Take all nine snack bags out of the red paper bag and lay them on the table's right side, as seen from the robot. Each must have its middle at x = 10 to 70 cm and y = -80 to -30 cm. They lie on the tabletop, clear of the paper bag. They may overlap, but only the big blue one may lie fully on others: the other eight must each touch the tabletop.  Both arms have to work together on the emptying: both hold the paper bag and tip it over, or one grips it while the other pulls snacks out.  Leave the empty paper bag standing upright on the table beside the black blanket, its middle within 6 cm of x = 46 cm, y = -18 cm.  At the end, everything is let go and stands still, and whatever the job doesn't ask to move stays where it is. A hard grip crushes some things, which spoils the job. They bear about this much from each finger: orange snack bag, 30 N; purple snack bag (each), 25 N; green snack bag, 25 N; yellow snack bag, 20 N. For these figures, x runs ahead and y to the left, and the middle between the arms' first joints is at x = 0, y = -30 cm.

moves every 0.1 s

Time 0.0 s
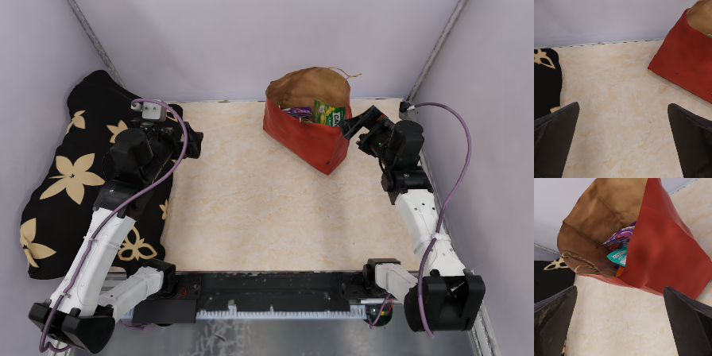C560 R552666385478522595574568501091 L438652375524519595597488478090

R499490495500494495494
R498479490500489489494
R494472489500483484490
R489465491502479482493
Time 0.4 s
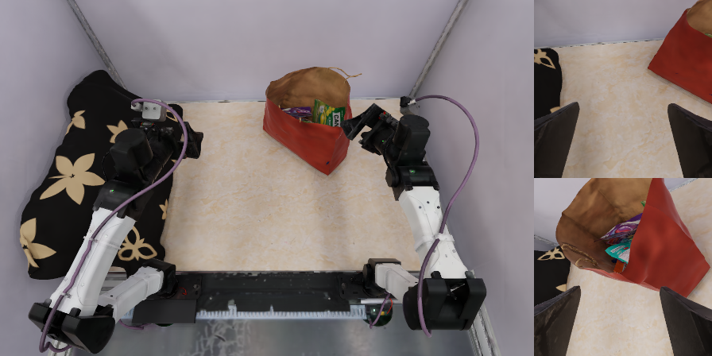C560 R552659383472525593580560508080 L438652375524519595597488478090

R480477496501477481492
R474493500499477480500
R467503505498477480494
R462505508499476480500
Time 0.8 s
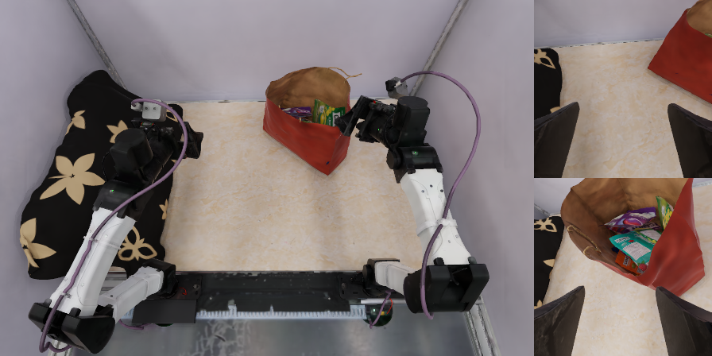C560 R545659385461533586586547521074 L438652375524519595597488478090

R461502511500476480494
R463500513502477480500
R463499513502477480495
R464500513503477480500
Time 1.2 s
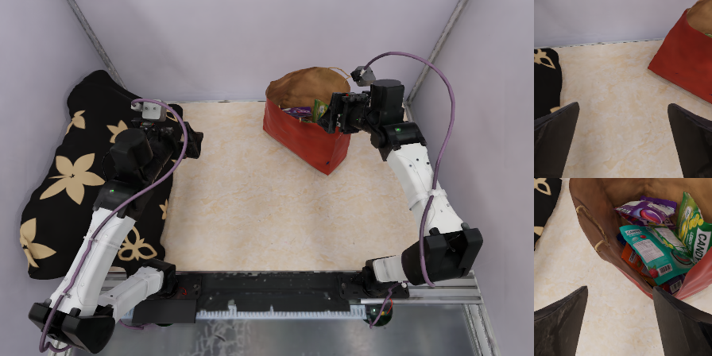C560 R534662390450543575586532539068 L438652375524519595597488478090

R465501513502477480494
R467502514502478480500
R469504513502479481494
R473507511502481483500
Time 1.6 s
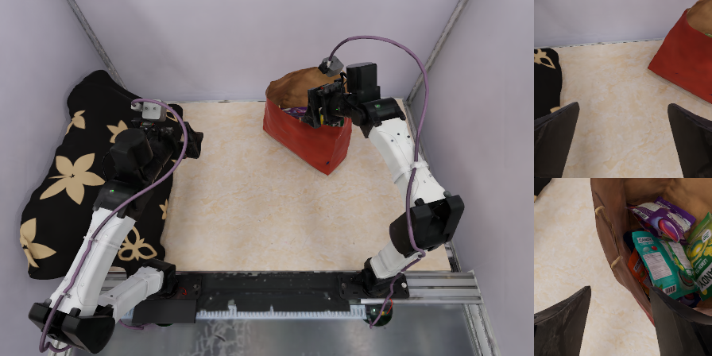C560 R523664396444553564581517557061 L438652375524519595597488478090

R479507507501485485500
R485507505501488488500
R488505504502490490500
R491504504502491492500
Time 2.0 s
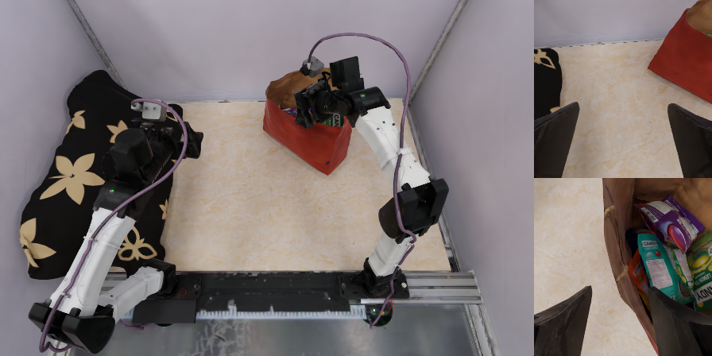C560 R518669398443560556575509566060 L438652375524519595597488478090

R491502504502492493500
R491500505502493495500
R491499504502494495500
R491499503502494496500
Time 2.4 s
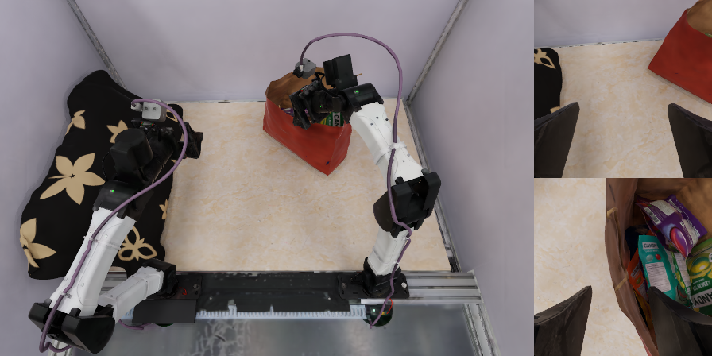C560 R516671400443563553572506569060 L438652375524519595597488478090

R491499503503494496500
R493498502502495497500
R494496502502496498500
R495493501502497499500
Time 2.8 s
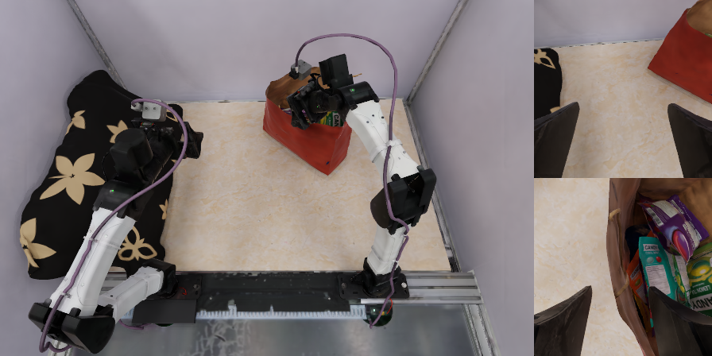C560 R515673401444565551570504572060 L438652375524519595597488478090

R496492500503498499500
R496492500503498500500
R496492500503498500500
R496492500
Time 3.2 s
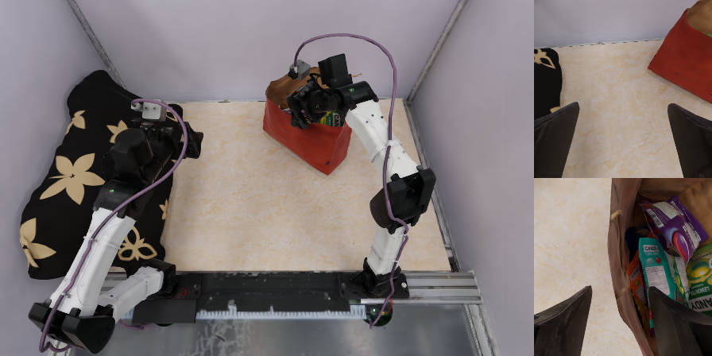C560 R515672401443565551569503572060 L438652375524519595597488478090

R498493500
R499496500
hold
hold
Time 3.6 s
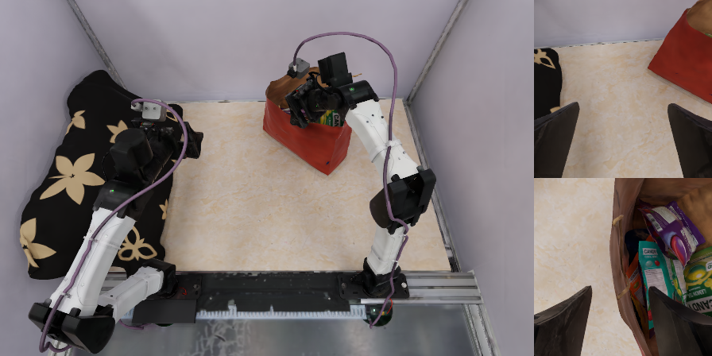C560 R514671401443564552568502573060 L438652375524519595597488478090

hold
R493507504
R487514508
R488514508
R486519513499501500495
R488519515500502500495
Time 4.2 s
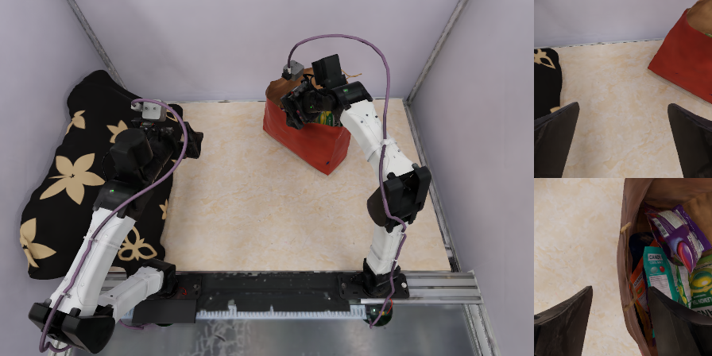C560 R511674402442564550567502574057 L438652375524519595597488478090

R488519516
R490514513
R492511511501502502492
R493510511500503502492
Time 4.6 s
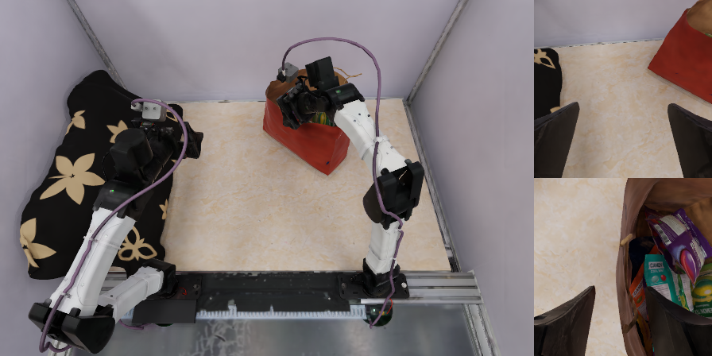C560 R508677404443564551566500575051 L438652375524519595597488478090

R493512511499503502494
R492515510498503501500
R492514510499503501500
R492509510500503502500
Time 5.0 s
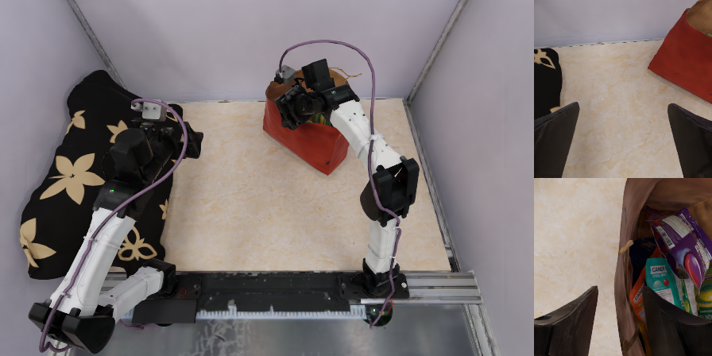C560 R506681406443566550567501575048 L438652375524519595597488478090

R493505510501502502500
R495503509501502502500
R496503507501502502500
R497501506501502502460
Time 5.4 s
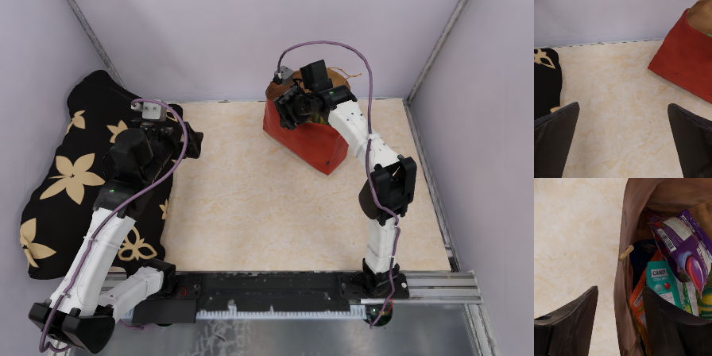C560 R506682406443565550567501575042 L438652375524519595597488478090

R497500506501502502460
R498501505501502502464
R498502503500502501491
R499503502499502501495
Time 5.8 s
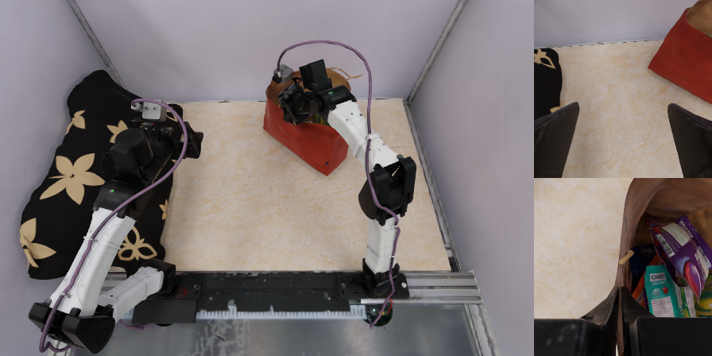C560 R505681407443564551567501574004 L438653375524519595597488478090

R500503501
R500503501
R500502501
R500503501
R500503500
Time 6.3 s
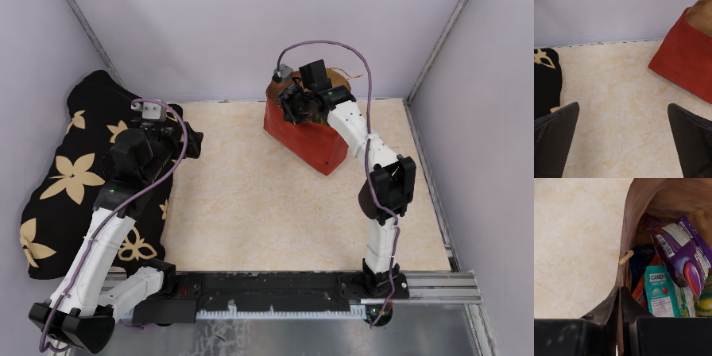C560 R505681408443564552568500574004 L438653375524519595597488478090

R500503500
R500503499
R500502498
R500502498
R500503498
R500502498
R500503498
R500502498
R499502498
R499502497
R499496493496503503496
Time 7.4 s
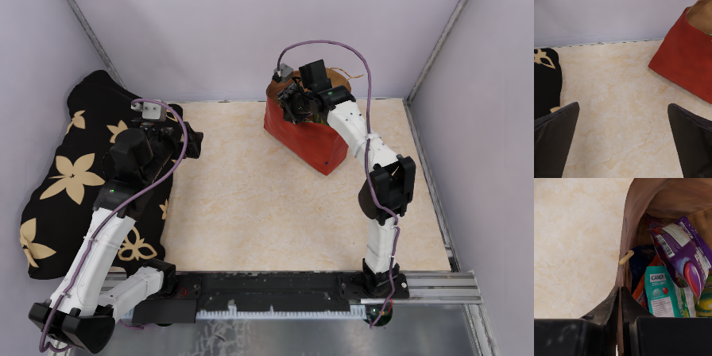C560 R505681408443563552568501573004 L438653375524519595597488478090

R500491488492506506496
R501485483489510510496
R502479478487513513496
R503473473485515515495
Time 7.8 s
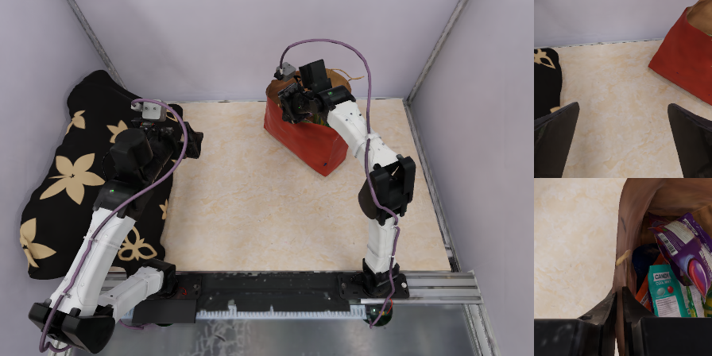C560 R504681408443563553573509568007 L438653375524519595597488478090

R505468468484517517494
R508465465484520519493
R510464463484522520493
R512463465486523520492
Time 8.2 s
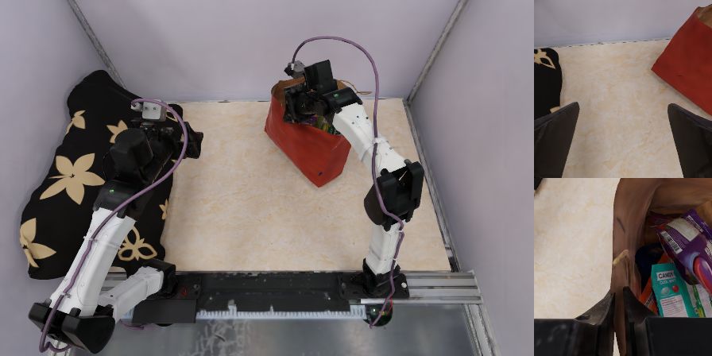C560 R506676404445561557582527551009 L438653375524519595597488478090

R513464470488524519492
R515465476491524517492 L513503492502501505500
R517465480494524515492 L525505485503503509500
R515469485496518511492 L524505485503503509500
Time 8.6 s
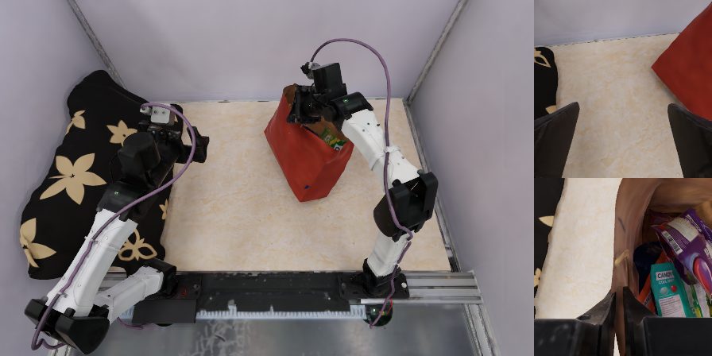C560 R509671400449559563586543528007 L445654372528520594596492473090

R517470486498519510493 L523502484506501511494
R519470487500520510494 L519502484507498513494
R516472486501516508495 L516501487506498512500
R520471486502517507500 L519499486507499512500
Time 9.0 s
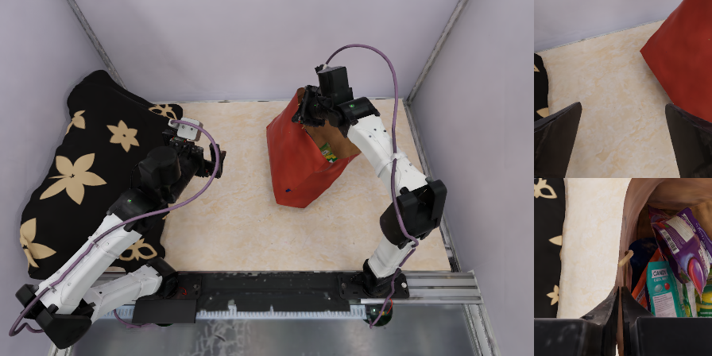C560 R512670398456559568585552509004 L455657365532521593594503467085

R523470488504519507500 L517497488509497513500
R521470490506516505497 L514498491508497510500
R524469489507518505497 L521501488508499512494
R527469490509521505497 L521502489508497513494
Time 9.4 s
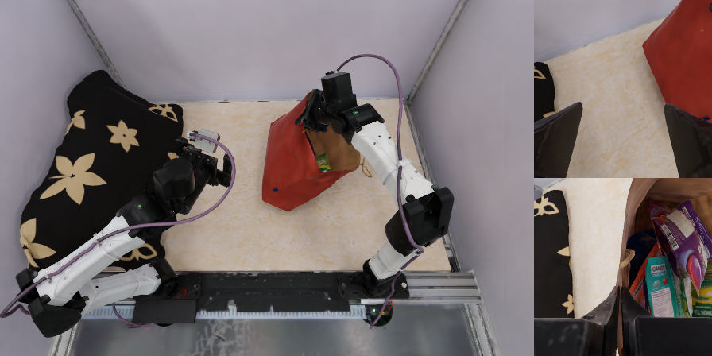C560 R515670396463558572579560492003 L462658360531518593592517466080

R526468493510518503497 L517501491507497511500
R530468492510521502497 L523502488506499512500
R533468493511523502497 L522502488507498512500
R531468495511520501497 L517500491506498510500
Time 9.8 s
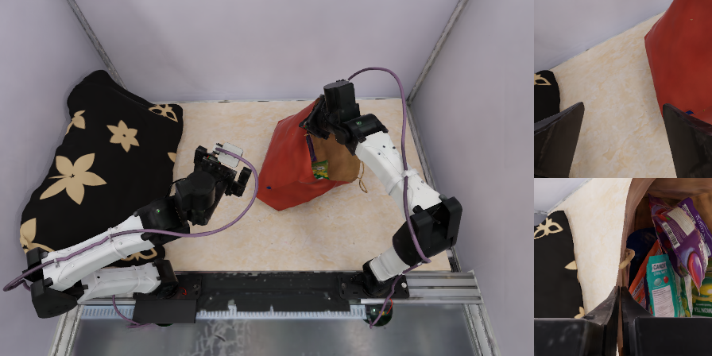C560 R518671393470557577575564481003 L471660355533518593588529463080

R536468493512523501497 L524501487507500511494
R539468494512525500497 L523500487507499511494
R536468495512522499497 L519498489507498509495
R540468494513524499497 L525500486506500510500
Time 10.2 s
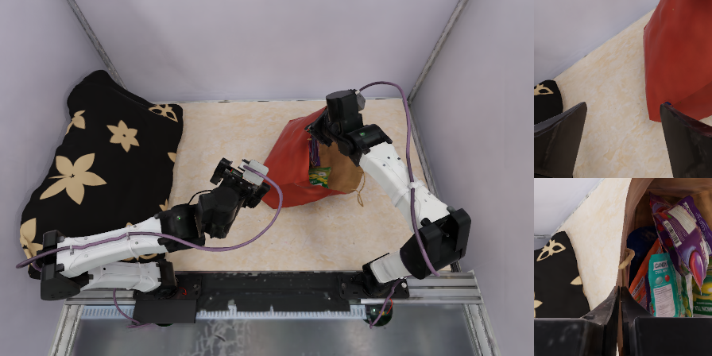C560 R523671391481556581568567470003 L479663349535517592583541461074

R543468494513526500497 L525497486507499511500
R538468494513523499497 L520494489507499508500
R541468493513525499497 L526492485507500508494
R544469492514527499497 L527488485507500508494
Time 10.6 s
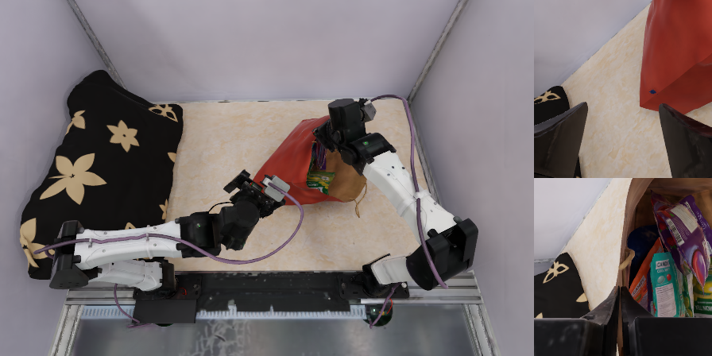C560 R529672388494554584559570460003 L487666345535518592576553461071

R540469493513524498497 L523486488506499505500
R544469491514526498497 L528489485506501507500
R547470490514528498497 L528491484507500508500
R543470491514524498497 L523489487506500506500
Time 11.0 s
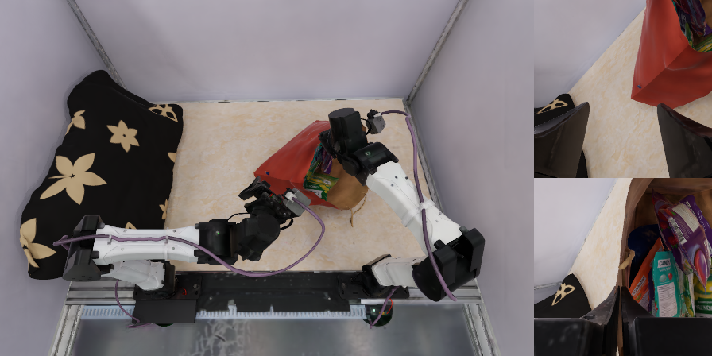C560 R535672385507552585549573452003 L496667339536517592568562462069

R547471488514526498497 L528491484506501508494
R549472487515528498497 L527492484506500509494
R545472488514525497497 L524489486506500506500
R543479487514523497497 L523492486505501507500
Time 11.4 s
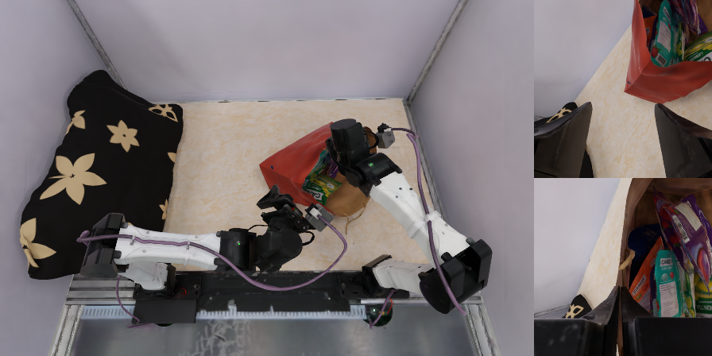C560 R541673381519548585538577448003 L505669334538517591561570462063

R540484489513521496497 L517493490505500506500
R538489489513520496497 L516489491505499505500
R535490490512518495497 L515490490504499504500
R534492492510517494497 L513491492504499503500
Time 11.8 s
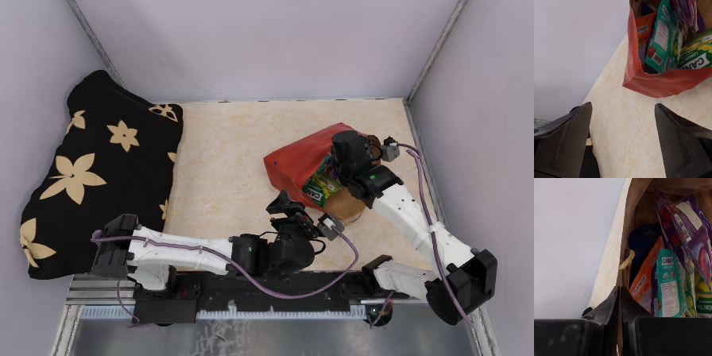C560 R545675378526543586529582450003 L510669331538516591556575463063

R532492493508515493497 L510491494503499503500
R526491495506513492497 L506491496503499502500
R521492497504511492497 L504490497
R517492498503510491496 L502490498
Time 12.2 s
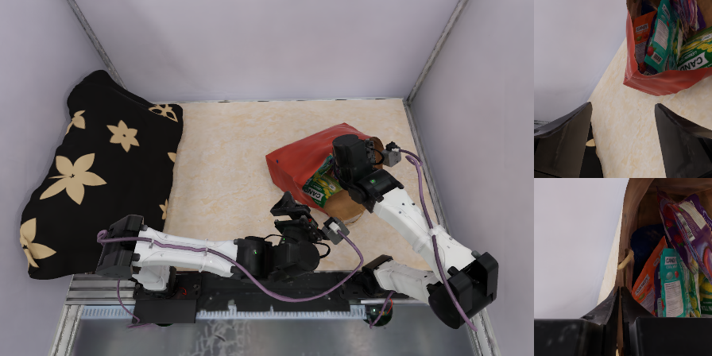C560 R547675378529541587526584452004 L511670330538516591553577464063

R516493499503510491496 L502490499
R514493500503510490496 L502490499
R514493500503509490496 L502491499
R514493500502508491496 L501494499
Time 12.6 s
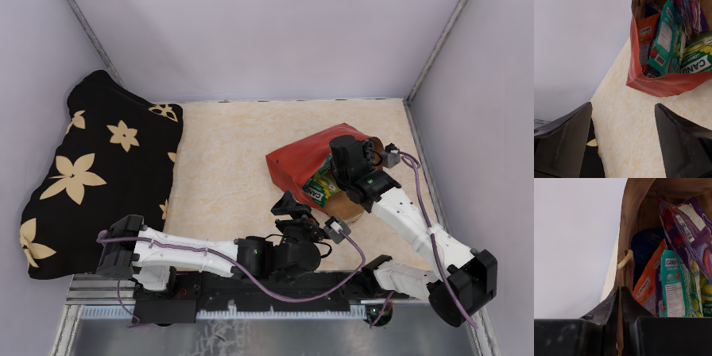C560 R547675378532540586524584452004 L512667330537514592554577466063

R514493500502506491496 L501497499
R513493500501506491496
R513493500501506491496
R513493500501506491496
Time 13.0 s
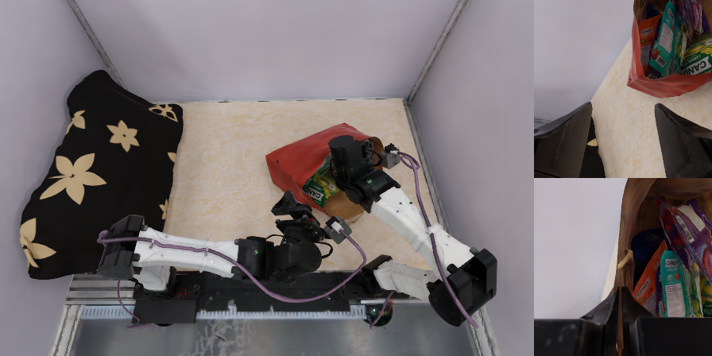C560 R547675378533539586525584452004 L512667330537514592554577466063

R513493500501505492496
R513494500501505492496
R512494500501504493496
R511494500501504494496
